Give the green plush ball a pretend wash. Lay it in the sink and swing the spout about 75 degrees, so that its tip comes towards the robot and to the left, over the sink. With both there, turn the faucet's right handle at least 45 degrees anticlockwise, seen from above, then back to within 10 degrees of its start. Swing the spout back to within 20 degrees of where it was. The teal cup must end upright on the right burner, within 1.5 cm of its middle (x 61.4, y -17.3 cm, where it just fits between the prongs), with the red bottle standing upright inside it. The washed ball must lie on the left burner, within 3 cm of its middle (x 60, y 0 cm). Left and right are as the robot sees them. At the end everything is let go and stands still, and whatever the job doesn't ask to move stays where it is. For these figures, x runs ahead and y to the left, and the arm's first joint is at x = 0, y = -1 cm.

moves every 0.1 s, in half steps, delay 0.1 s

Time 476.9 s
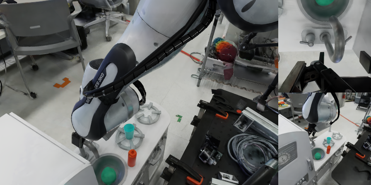C543 R454660349471596497458484411065e545517322

R487536509501506502460
R490520508501504502460
R494506509501504502464
R496498507502504500474
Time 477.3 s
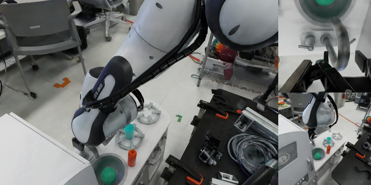C543 R452666349471596497457484411041e543523323

R506498510508488502484
R513500514512472501494
R517500521518452501500
R520500526522438502500
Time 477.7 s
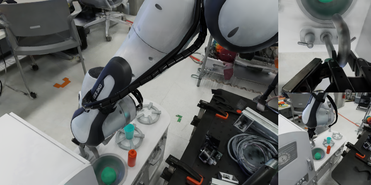C543 R451665350470595498462486408024e543523323

R521500532524430502500
R520500534524426502500
R518500534524424502500
R515500531524422502500
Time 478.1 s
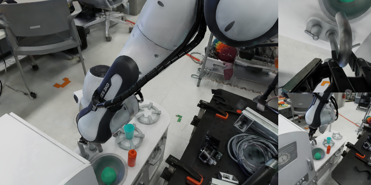C543 R452666354470596499498498400024e545524327

R509498529524422502500
R503498528522422502500
R497500526522422502500
R493500527522422502500
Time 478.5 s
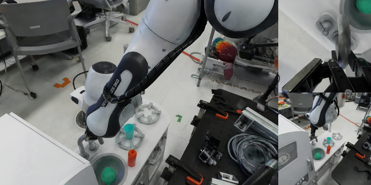C543 R452665358470595499535510407024e547525332

R492502525522422502500
R490502524523422500500
R488502522521428499500
R489502520519434499500
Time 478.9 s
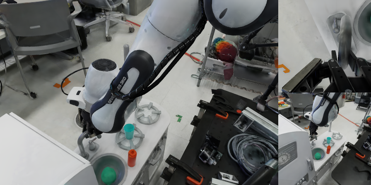C543 R450665361469595499565521427024e549527336

R493502513513454499540
R496502507506470500540
R515486512502482499540
R533468517500488498537
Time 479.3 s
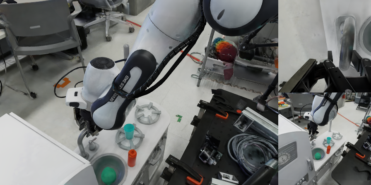C543 R449665363469595499576525440047e550528339

R559454527500504494528
R586442534501516490518
R605452533498542483509
R618466530497564479500
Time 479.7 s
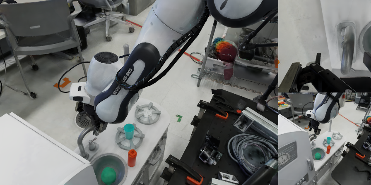C543 R454662369470596501572523435076e551524339

R622484525496578476500
R617496518494586476500
R613500517492588475500
R613502518489590477500
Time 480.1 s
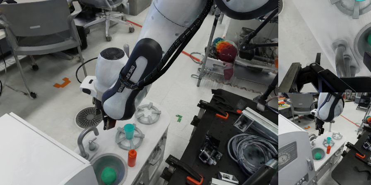C543 R466662374480598507547516413076e550518335

R614502523487592478500
R613502525485592480500
R610510524482588481500e511478505
R602516522482584483500e513486516
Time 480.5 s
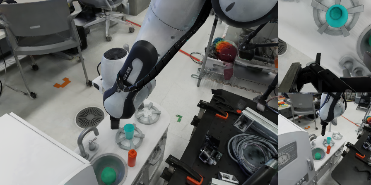C543 R480666378494600506499506400076e548517331

R583532515485566488500
R566548509488548491500
R547562504491528494500
R532572498495516497500
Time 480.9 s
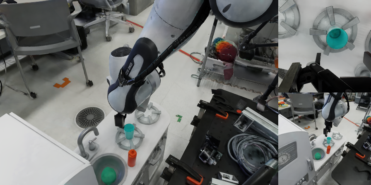C543 R490672380499600501472501404076e549519333

R515554500497510497500
R506532501498506500500
R501514504
R499502504
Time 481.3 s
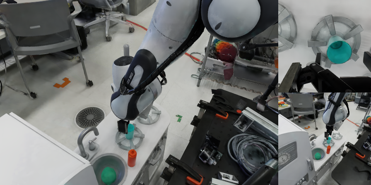C543 R491679380501600500469501405076e548524334

R501498504
R503498503
R506498501
R506500501
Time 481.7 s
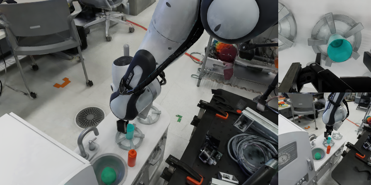C543 R491679380500600501468501405076e548525334

R506500500
R504500499
R503500497
R503498495
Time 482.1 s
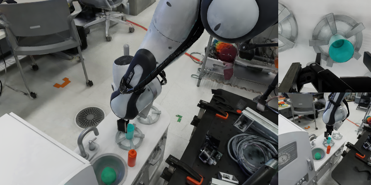C543 R491679381500600500468500405076e548525335

R503498497
R503498497
R505498497
R504498499
R504498499
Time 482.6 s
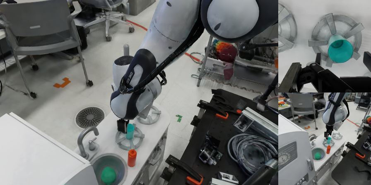C543 R491679380500600500468500405076e548525335

hold
hold
hold
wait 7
R500516500
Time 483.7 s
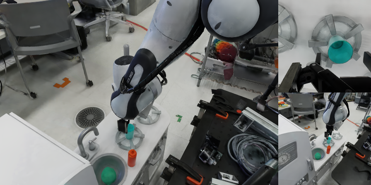C543 R492678380500600500467500405076e548525335

R500536500
R498552501
R498566501
R491564504
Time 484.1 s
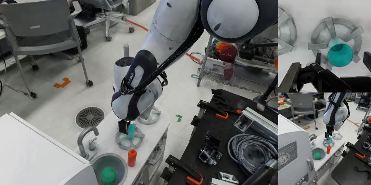C543 R493680380501600500468500405076e548525335

R485558509
R483542510501500502493
R481530512501500502493
R481522512501500502488
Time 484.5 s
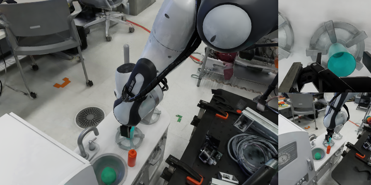C543 R494686379502600500468500405068e548530335

R481520510501500502493
R483520508501500502488
R485520509500500502493
R488518507500500502460
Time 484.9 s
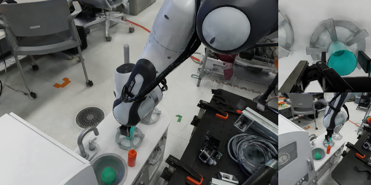C543 R493686380501600500468500405057e548531335

R490514506500500502460
R493508504500500502460
R498506501500500500460
R503482497500500500460
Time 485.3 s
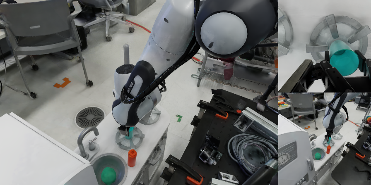C543 R491687381500600500467500405048e548533336

R505460495500500500460
R512432509500502500490
R519406523500504500490
R542410560500514498490
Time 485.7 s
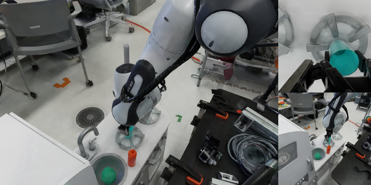C543 R491686381499600500467500406048e548531337

R566422591499520498490
R591444614497526495490
R604466617495528495490
R601476614495528495490
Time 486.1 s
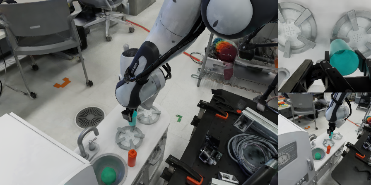C543 R499678398499600502456501410048e553526343

R588480609497528497490
R564496589497522497490
R546516570497518497490
R526538537497510497490
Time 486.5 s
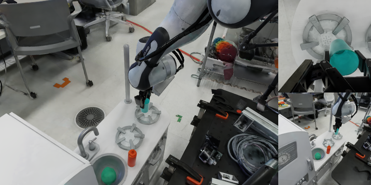C543 R512677415499600501445500416048e559528350

R512552518499506498490
R501542502
R496526499
R494506500
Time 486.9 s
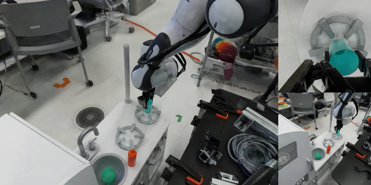C543 R514685417499600500443500418048e560534352

R493494502
R494490500
R496490499
R499494498
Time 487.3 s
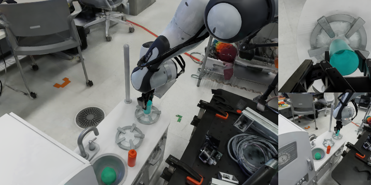C543 R513685418499600501443500418048e560536352

R501498494
R503506497
R505512497
R506518500
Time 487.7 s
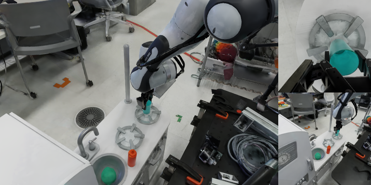C543 R513685417499600500443499418048e560536352

R506522500
R504524501
R503526503
R503520503
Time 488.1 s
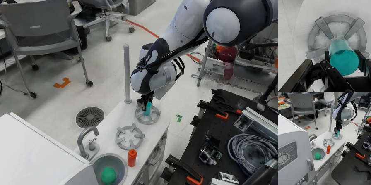C543 R513687417499600500443499418048e560538352

R504520501
R504520501
R504520501
R504520501
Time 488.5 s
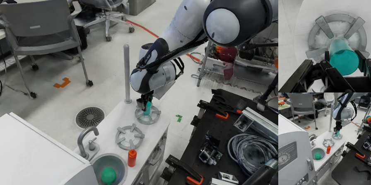C543 R513687417499600500443499418048e560538352

R504520501
R506520501
R506520501
R502510500500500498528
R500500500500500498528
R500500500500500498528
R500500500500500498520
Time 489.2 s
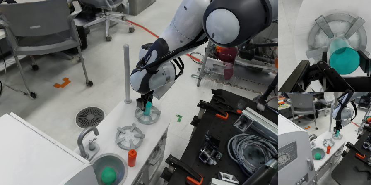C543 R512687417499600500443499418061e560538352

R502476499500500498510
R504454499
R505420495
R509388488
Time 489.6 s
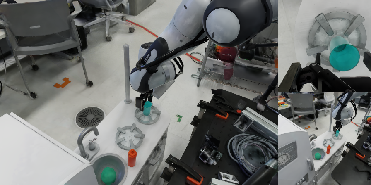C543 R511686418498600500443499418076e560537352

R508386451
R507392415497500495500
R504424377496502493500
R502452354498502493500
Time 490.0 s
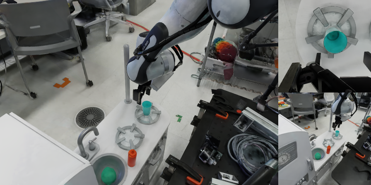C543 R508673415497600500444499417076e559526349

R500472347500504494500
R499482351
R498482355
R496480361
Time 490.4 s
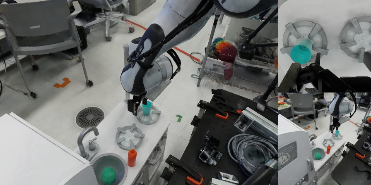C543 R504671395500600498444498417076e554518341

R495476365
R493476364
R491476364
R491476364
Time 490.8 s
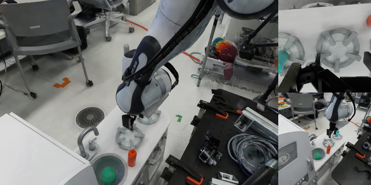C543 R499671375501600499444499417076e549514331

R490478368
R491480372
R497494398
R503508422
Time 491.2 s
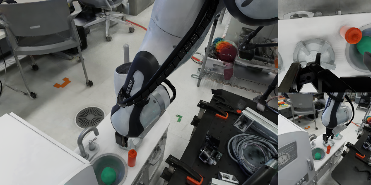C543 R494671354501600499444499417076e546511321

R511506457
R515502483
R515500498
R515498500
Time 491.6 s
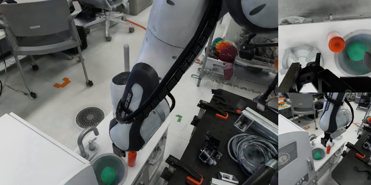C543 R494672349501600499444500417076e545512317

R513496499
R511496499
R505494497
R501492496
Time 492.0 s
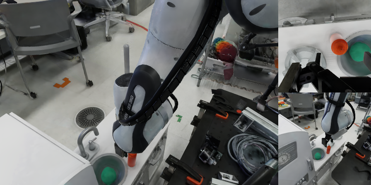C543 R496673349501600500443501418076e545511317

R499492498
R499492498
R499494498
R501496496
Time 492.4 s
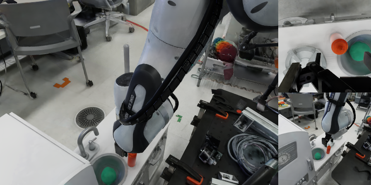C543 R496672349500600500442500418076e545511317

hold
hold
hold
hold
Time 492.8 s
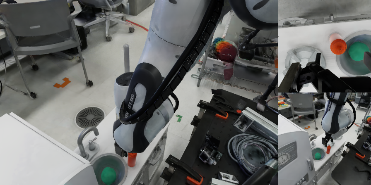C543 R496672348500600500442500418076e545511317

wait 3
R500522498
R501544496
R501566496
R498586501
R490582508
R484572513
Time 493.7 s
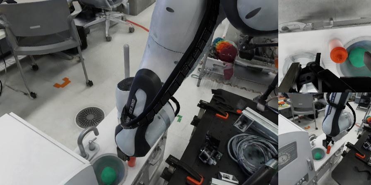C543 R498677347502600498442500418076e544514318

R482552512503498503489
R481534512503498505489
R481524512503498505482
R483518510503498505490
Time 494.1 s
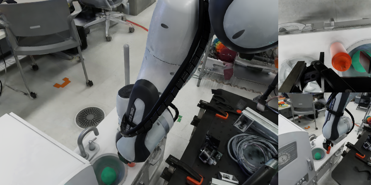C543 R498682347502600499442500418062e543519319

R485518511503498503482
R487518511503498503490
R490516508503498503460
R494514507502498500460
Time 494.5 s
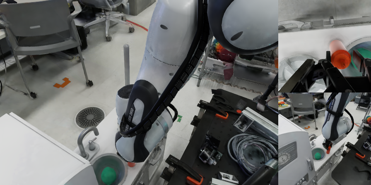C543 R496683348500600499442500418041e543520319

R497508503502498500460
R500506502500498500466
R502478500500498498467
R504452501500500498467
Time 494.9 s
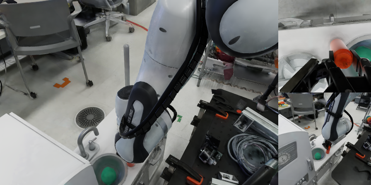C543 R496684348500600500443500418034e542521319

R504408499
R506368500
R519342513
R535332525497500495490
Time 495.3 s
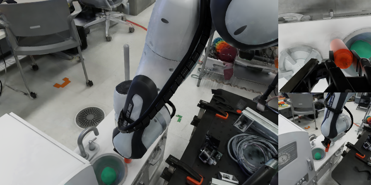C543 R492675350497600501443499418034e544514319

R552366555498500493490
R567404579496500493490
R572442597496500493490
R572466607496500493490
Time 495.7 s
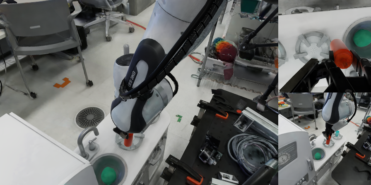C543 R495660362497600502443500418034e550504322

R564478611495500495490
R552480610495500495490
R542480610495500497490
R535484612495498497490
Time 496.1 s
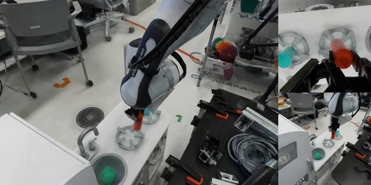C543 R504659381499600502442501418034e554503331

R535490612495498497490
R535494614495498497490
R532496616495500497490
R532496618
